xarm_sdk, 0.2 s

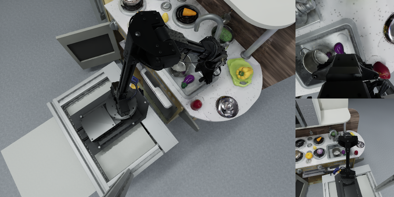R 311 -63 115, 3 5 -100, -33 -94 -6, 31. Camera -4 -153 675, 16 22 -96, 81 -58 0
arm.set_servo_cartesian([311.2, -62.5, 115.2, -176.6, -0.6, -19.3])
arm.set_gripper_position(525)

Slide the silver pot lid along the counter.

arm.set_servo_cartesian([314.2, -105.0, 120.1, -177.6, -0.2, -20.4])
arm.set_gripper_position(513)
